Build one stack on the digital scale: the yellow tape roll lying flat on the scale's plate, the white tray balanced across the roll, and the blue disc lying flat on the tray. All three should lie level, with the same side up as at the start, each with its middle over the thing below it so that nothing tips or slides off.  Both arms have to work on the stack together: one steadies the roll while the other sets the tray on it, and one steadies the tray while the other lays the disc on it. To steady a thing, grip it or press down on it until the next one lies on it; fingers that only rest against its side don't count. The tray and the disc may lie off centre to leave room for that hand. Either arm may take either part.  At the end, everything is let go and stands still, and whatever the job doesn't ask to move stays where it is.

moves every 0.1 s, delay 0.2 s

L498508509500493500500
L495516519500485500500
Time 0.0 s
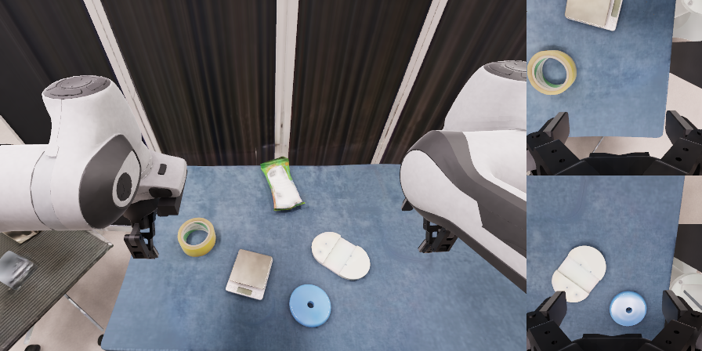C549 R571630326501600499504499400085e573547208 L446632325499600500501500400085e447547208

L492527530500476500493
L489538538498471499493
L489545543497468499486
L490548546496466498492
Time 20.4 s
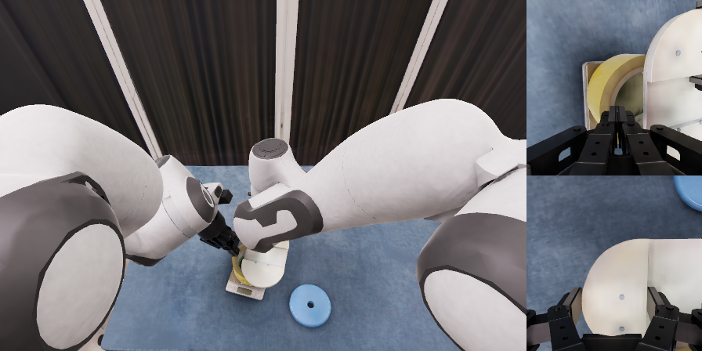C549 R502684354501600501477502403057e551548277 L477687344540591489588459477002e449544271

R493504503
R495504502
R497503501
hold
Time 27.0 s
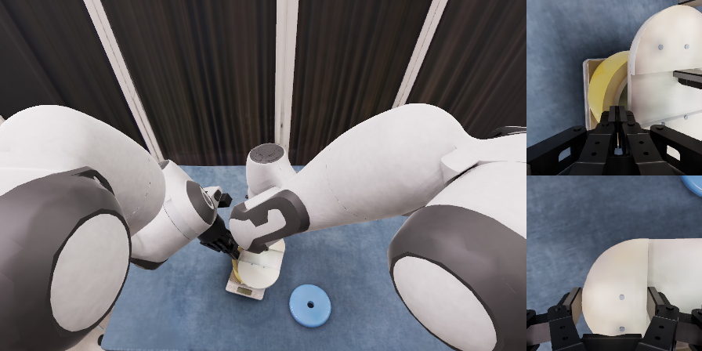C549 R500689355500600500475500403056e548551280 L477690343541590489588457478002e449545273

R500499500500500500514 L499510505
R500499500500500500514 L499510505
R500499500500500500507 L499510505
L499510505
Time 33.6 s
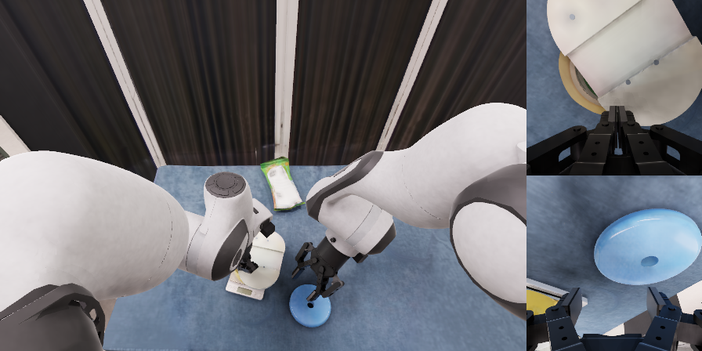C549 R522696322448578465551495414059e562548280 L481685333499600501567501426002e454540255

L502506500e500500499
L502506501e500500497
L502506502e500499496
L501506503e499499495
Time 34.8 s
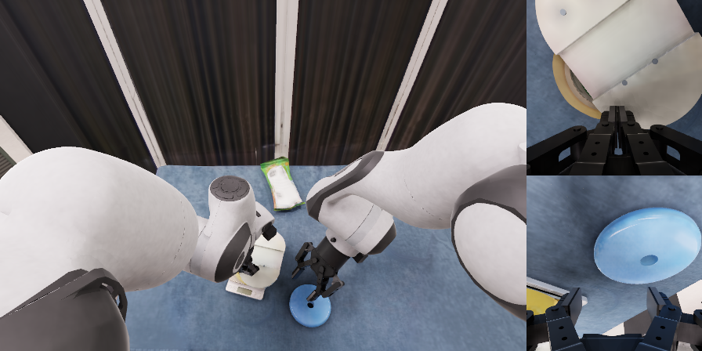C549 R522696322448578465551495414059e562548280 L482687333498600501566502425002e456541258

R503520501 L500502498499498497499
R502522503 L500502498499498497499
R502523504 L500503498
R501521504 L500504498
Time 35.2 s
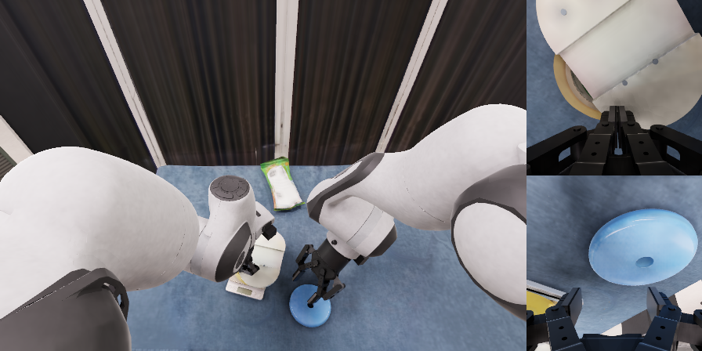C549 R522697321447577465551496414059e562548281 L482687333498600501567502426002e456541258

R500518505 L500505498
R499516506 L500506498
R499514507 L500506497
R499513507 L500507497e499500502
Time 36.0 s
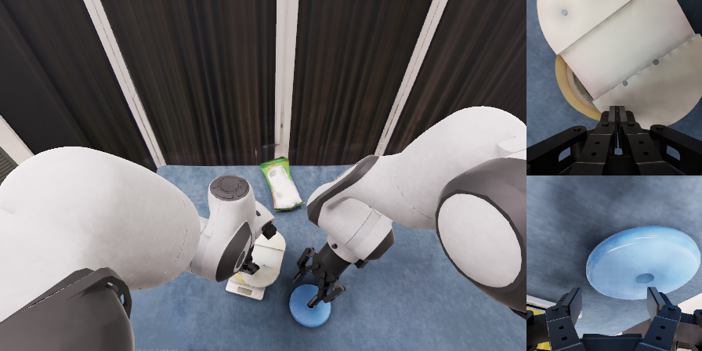C549 R523702321448578465551495414059e561550284 L482687334498600501567502426002e457541258

R499499501 L500502496498499498499
R500497500 L500503495
R500496499 L501504495
R501497499 L501506495
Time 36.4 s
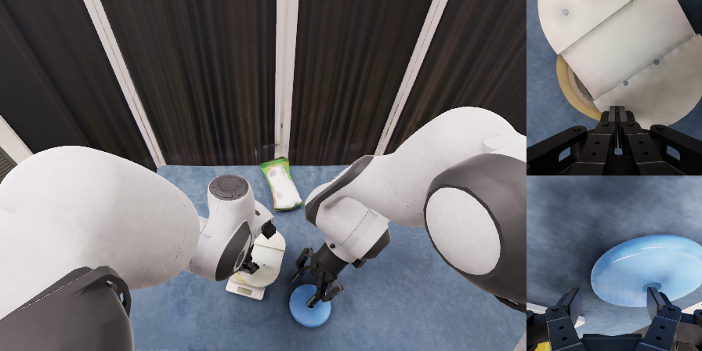C549 R522703322448578465551495414059e561552287 L482687334498600501567502426002e457541258

R500497499 L501507495
R500497499 L501508495e498500501
R500497499 L501508495e498500501
R500497499 L500506495e498500501
R501497499 L500504495498499498499e496500501
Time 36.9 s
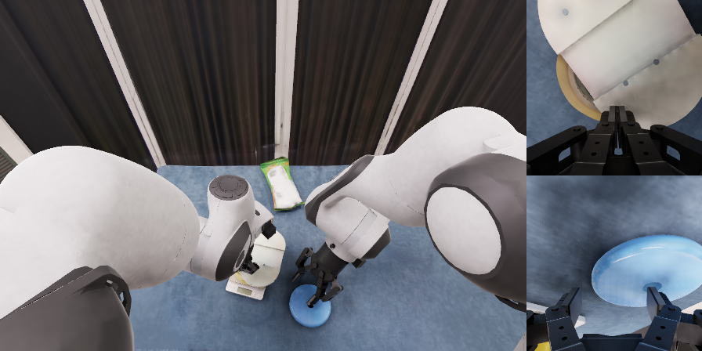C549 R522703322448578465551495414059e561552287 L482687334498600501567502426002e457541258

R501497499 L500502494498499497499
R501497499 L500503493498499497499
R501497499 L501504493498499498499
R501498498 L501506493
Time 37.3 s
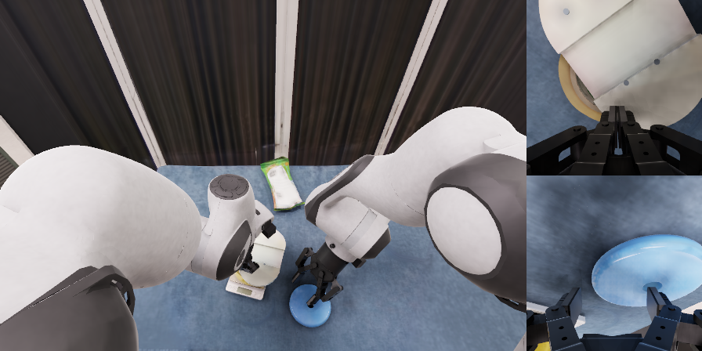C549 R522703323448578465551495414059e561552286 L482687334499600501567502426002e457541258

R501498497 L501508494
R501499497 L501508494
R501500498 L501508494e497500500
L501508494e497500500
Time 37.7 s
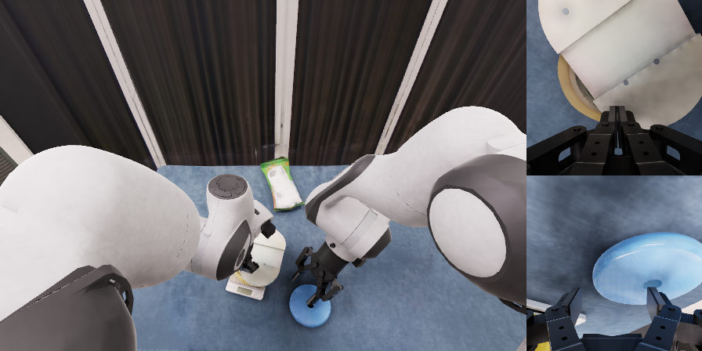C549 R522702322448578465551495414059e561551286 L482687334499600501567502426002e457541258

L501506494e496500500
R499502501 L501504493e495500504
R499504500 L501506492
R499505500 L501507493
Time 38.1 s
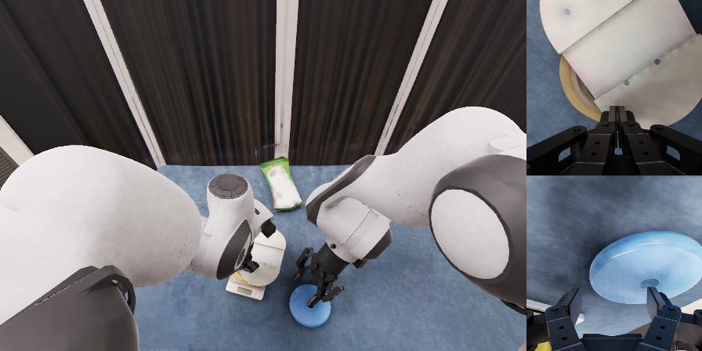C549 R522702322448578465551495414059e561551286 L482687334499600501567502426002e457541259

R499507500 L501508493
R499508500 L501508493
R499509500 L501508493
R499508501 L501508493
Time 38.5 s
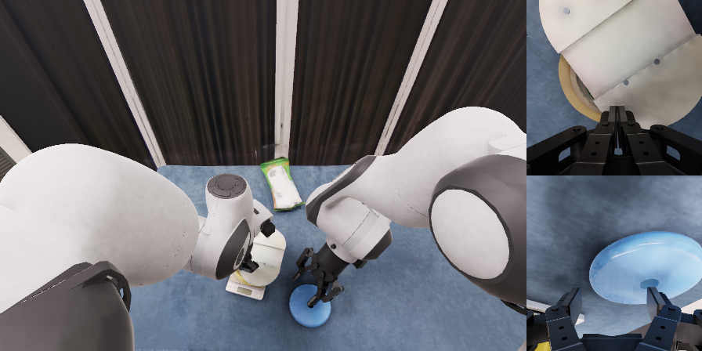C549 R523702322447578465550495414059e561551286 L482687334499600501567501426002e456541259

R498508501 L501508493
R498508501 L501508493
R498508501 L501508493
R499508501 L501508493
R499508501 L501508493
R499507501 L501508493
R499506502 L501508493
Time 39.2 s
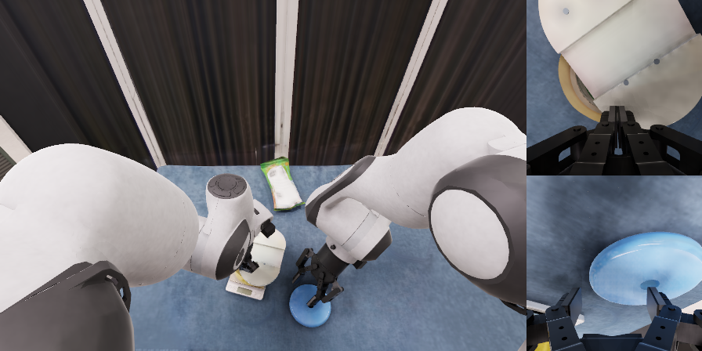C549 R522703322448578466550496414059e561551286 L482687334499600501567501426002e456541259

R499504503 L501508493
R498502504 L501508493
R499500503 L501508493
R499499502 L501508493
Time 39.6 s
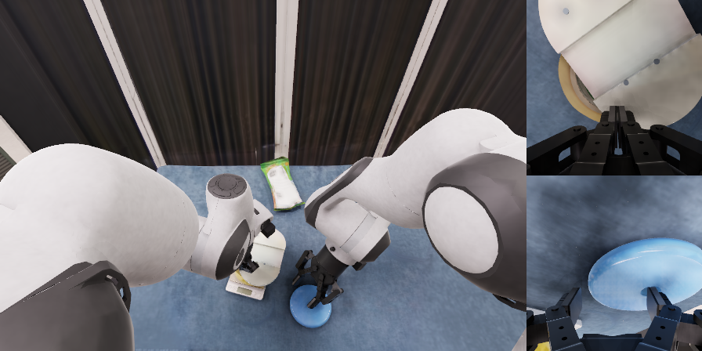C549 R522705321448578465551495414059e560552287 L482687334499600501567501426002e456541259

L501508493
L501508493
L501508493
L501508493
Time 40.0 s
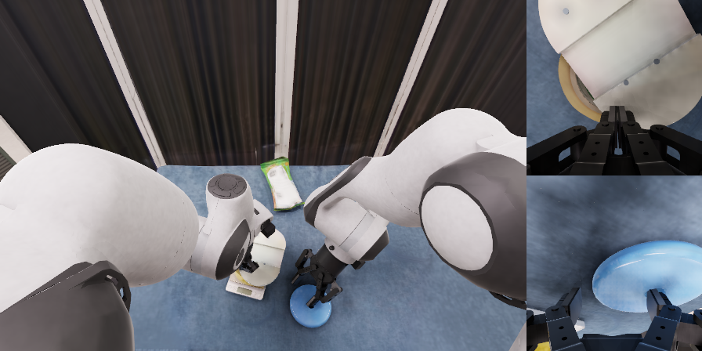C549 R522705322448578465551495414059e560552288 L482687334499600501567501426002e456541259

L501508493
L501508493
L501508493
L501508493
L501508493
L501508493
L501508493
L501508493
L501508493
R500498499500500500460 L501508493
R500498499500500500460 L501508493
R500497499500500500460 L501508493
R501497500500500499460 L501508493
R503486501500500499460 L501508493
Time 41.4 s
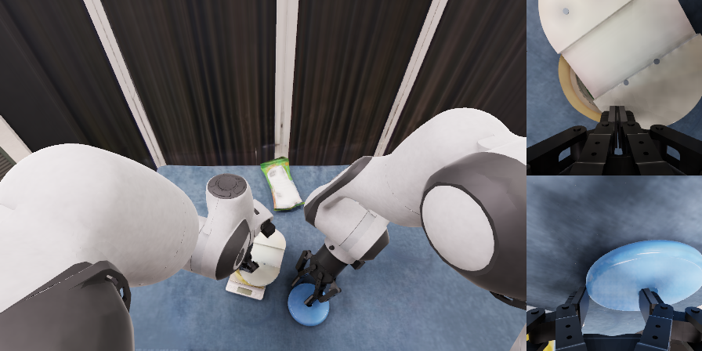C549 R522704322447577465551495414046e560552287 L482687334499600501567501426002e456541259

R504475501500500499460 L501508493
R505456504 L501508493
R508440505500500498460 L501508493
R506428511500500497460 L501508493
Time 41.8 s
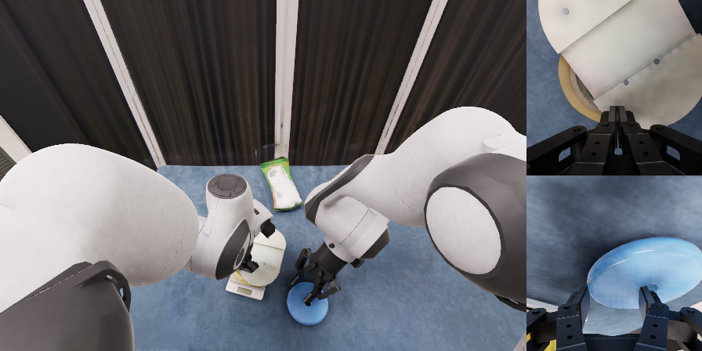C549 R521701323446577465550496414044e562550284 L482687334499600501567501426002e456541259

R504421515500500497460 L501508493
R495426524500500497490 L501508493
R487434533499499497490 L501508493
R475455543499499496490 L501508493
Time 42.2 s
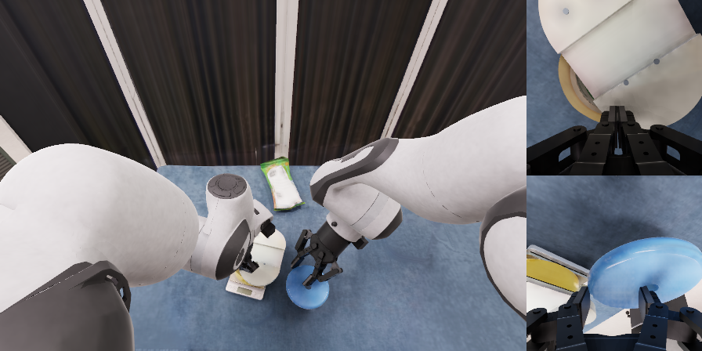C549 R519680329445576466550498413044e565545273 L482687334499600501567501426002e456541259

R466473550498499496490 L501508493
R455499548497498495490 L501508493
R447520544496497495490 L501508493
R448539532496497494490 L501508493
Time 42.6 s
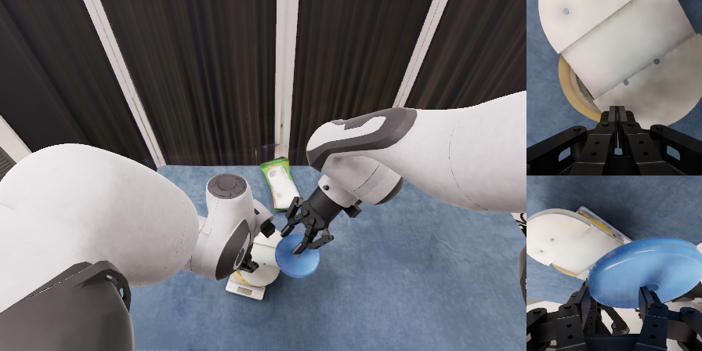C549 R510665343443576469548501412044e564544271 L482687334499600501567501426002e456541259

R451548524496498495490 L501508493
R462545515497499495490 L501508493
R471537509498500496490 L501508493
R483522507499501497490 L501508493
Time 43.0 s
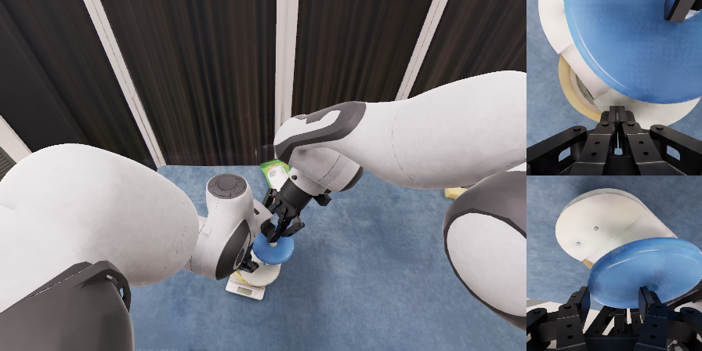C549 R496674349446577465552497414044e559549282 L482687334499600501567501426002e456541259

R490510506 L501508493
R495503506 L501508493
R496501506 L501508493
R496502505500503498490 L501508493
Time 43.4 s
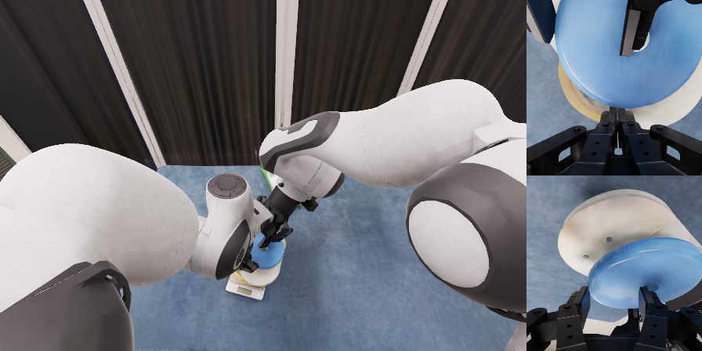C549 R492679350447577464553496415044e556553287 L482687334499600501567501426002e456541259

R497502504500503498490 L501508493
R497503503 L501508493
R497502502 L501508493
R498502502 L501508493
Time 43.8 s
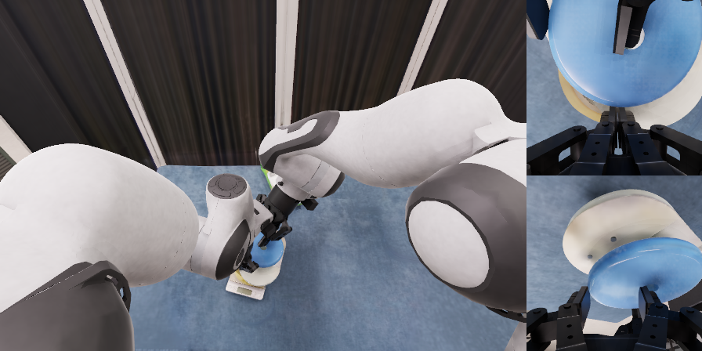C549 R492679351447578465551496414044e556553287 L482687334499600501567501426002e456541259

R500502502 L501508493
R501502502 L501508493
R502502501 L501508493
R501502501 L501508493
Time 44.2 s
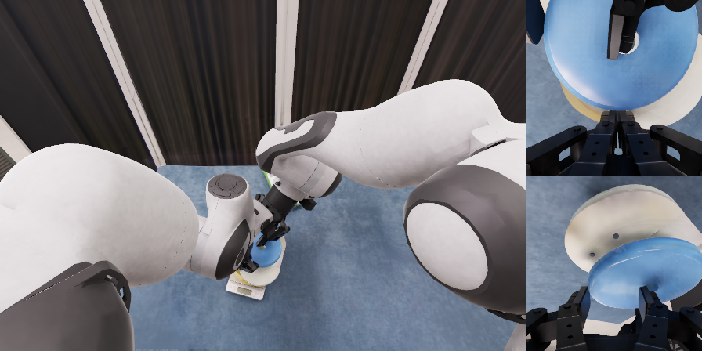C549 R491679351448578465550495414044e556553287 L482687334499600501567501426002e456541259

L501508493
L501508493
L501508493
R499502498 L501508493
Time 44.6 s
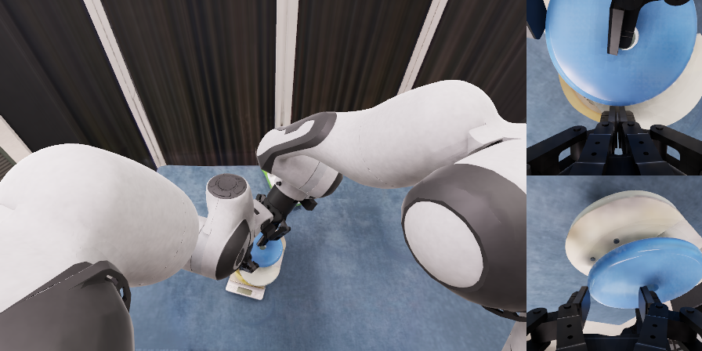C549 R491680351448578465550495413044e555553288 L482687334499600501567501426002e456541259

R498504497 L501508493
R497507496 L501508493
R497507496 L501508493
R498509497 L501508493
R499509497 L501508493
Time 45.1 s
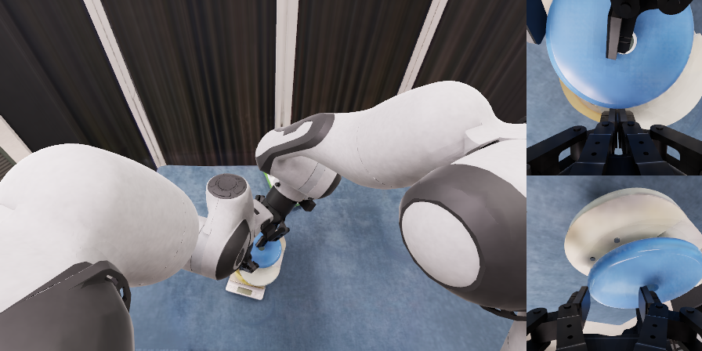C549 R490681351448578465550495413044e555554288 L482687334499600501567501426002e456541259

R500508498 L501508493
R500508498 L501508493
R500507498 L501508493
R499506498 L501508493
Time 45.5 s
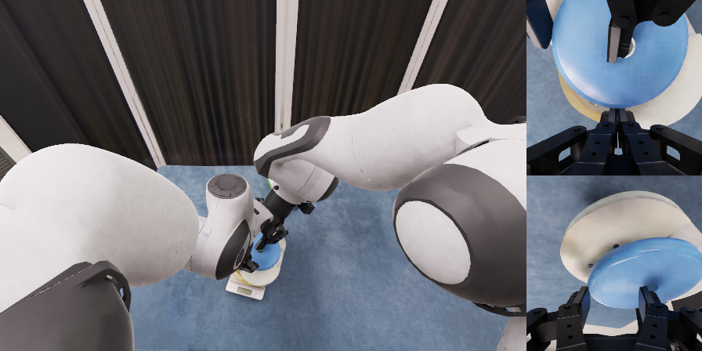C549 R490683350448578465549494413044e554555289 L482687334499600501567501426002e456541259

R500506498 L501508493
R500506498 L501508493
R500506498 L501508493
R500506498 L501508493
R500506498 L501508493
R500506498 L501508493
R500505498 L501508493
R500505498501498501514 L501508493
R500505498501498501510 L501508493
R500505498501498501510 L501508493
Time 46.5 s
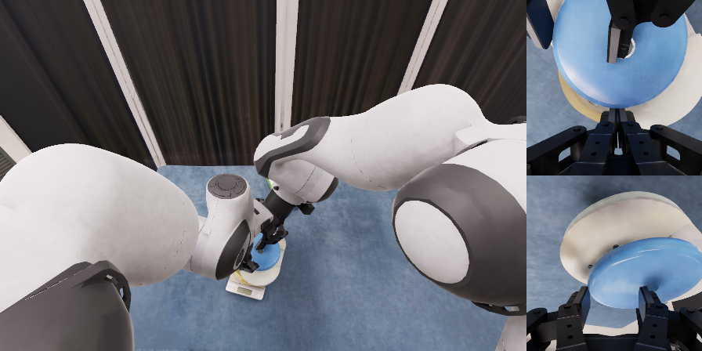C549 R490683350448578465549494413044e554555289 L482687334499600501567501426002e456541259

R500505498 L501508493
L501508493
L501508493
L501508493
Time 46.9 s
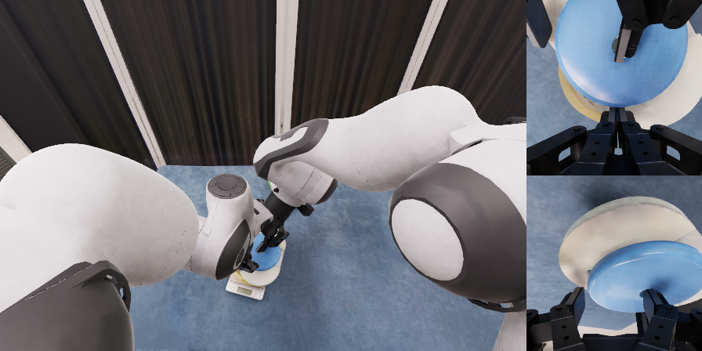C549 R490685350448578465550495414054e554555290 L482687334499600501567501426002e456541259

L501508493
L501508493
L501508493
L501508493
R501497499 L501508493
R501495499 L501508493
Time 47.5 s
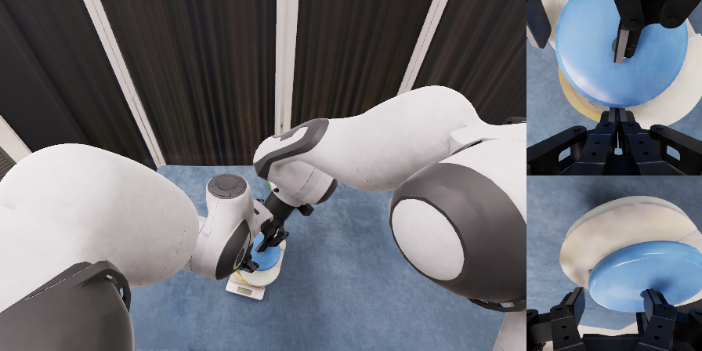C549 R490685350448578465551495414054e554555290 L482687334499600501567501426002e456541259

R501492499 L501508493
R501489499 L501508493
R501485499 L501508493
R501480499 L501508493
R503469500 L501508493
R507457502 L501508493
R520445509499500499510 L501508493
R533437516499501498510 L501508493
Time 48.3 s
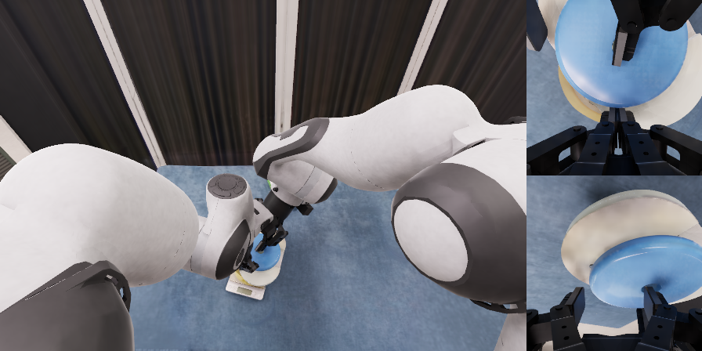C549 R489682350447577465551496414054e555554289 L482687334499600501567501426002e456541259

R546440522499501497523 L501502493
R553447525499501497515 L501496493
R548460520498501496519 L498489490
R540471515498500496507 L496482488
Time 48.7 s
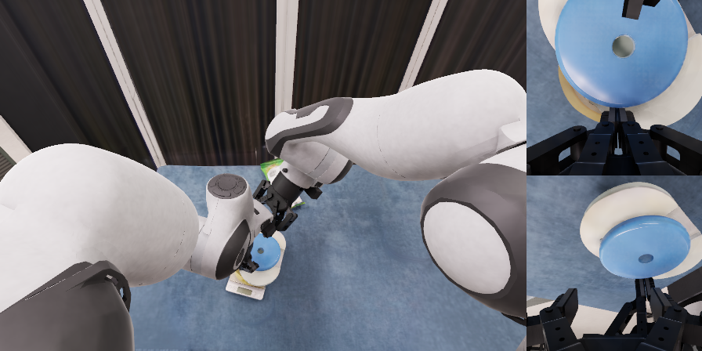C549 R497667356445576466551498414078e559551285 L482687334500600501567501426002e457541258

R525482507498500495506 L492470489
R515488501498499495500 L487460491500500503499
R509490498499499495500 L473448490502500504515
R508491497498499495500 L463441487502500504515
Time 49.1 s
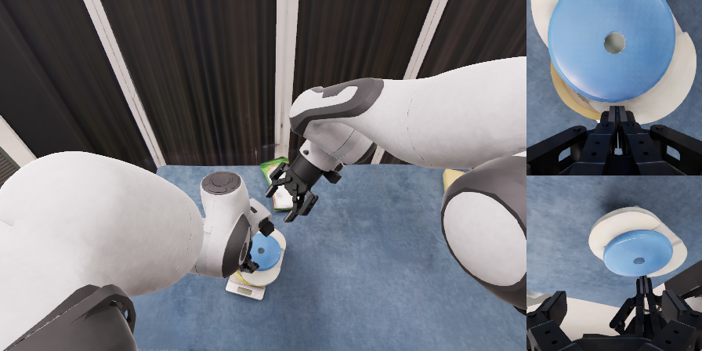C549 R505662361444576466550498413085e562550283 L482684332503600498567496426002e459541252

R508491497499499495500 L454443484503500503537
R508491497499499495500 L450449480503500502525
R507491498499500496500 L457462478503499501532
R505492498 L466474479502499501520
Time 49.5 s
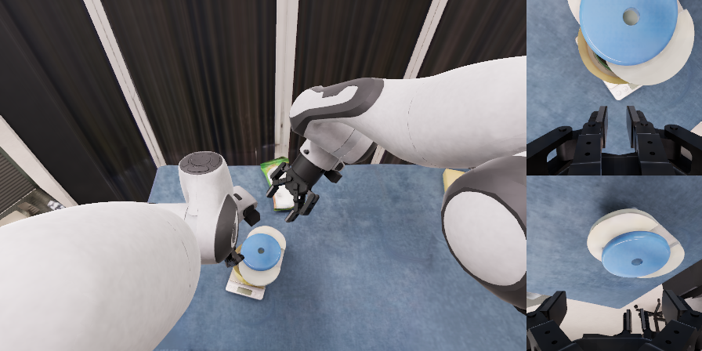C549 R506662361446577465551497414085e562549283 L470669331500600498567498426031e465541235

R503494498 L482485483501500500509
R502497498 L494491487
R500500498 L500494490
R500502498 L503495491
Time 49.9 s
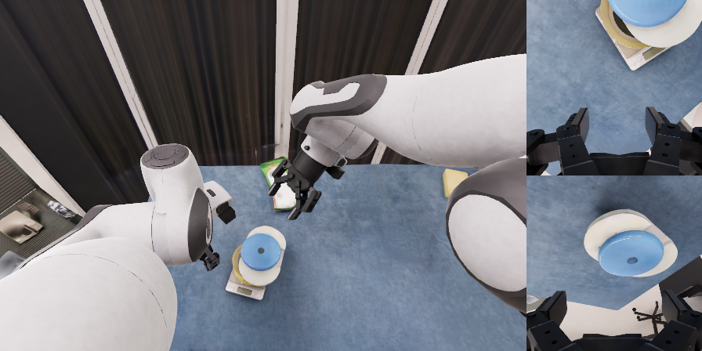C549 R507659361448578465551495414085e563549282 L461664328499600499567500426051e467543225

R500503498 L503495492
R501503499 L503495492
R501503499 L502495493
R500502500 L500496495
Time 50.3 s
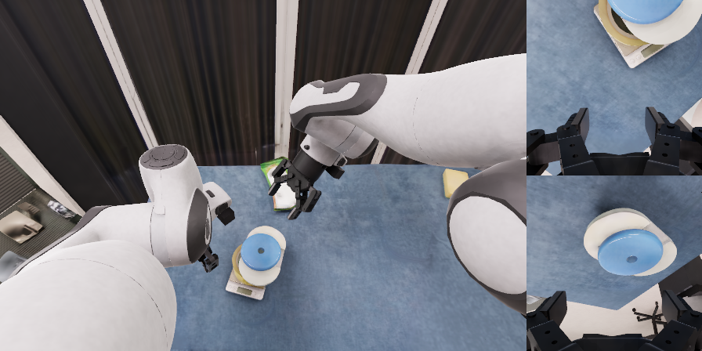C549 R507659360448578465551495414085e563549282 L462664327500600498567499426051e467544224

L499497496
L499499498
hold
hold
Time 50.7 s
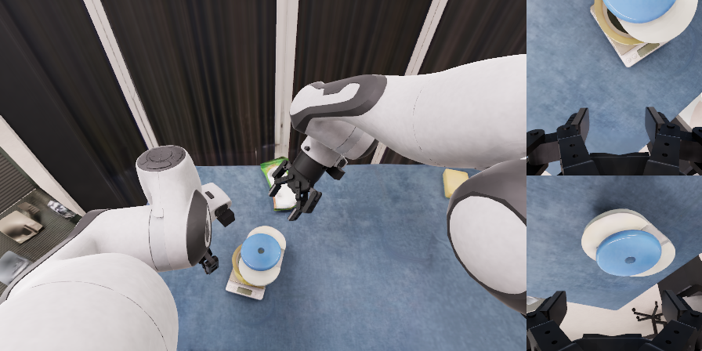C549 R507660360448578465551494414085e563549282 L461662326500600500567500426051e468545221

L501501501
L501501502
L501501502
L501501502
L501501502
L501501502
L501501502
L501501502
L501501502
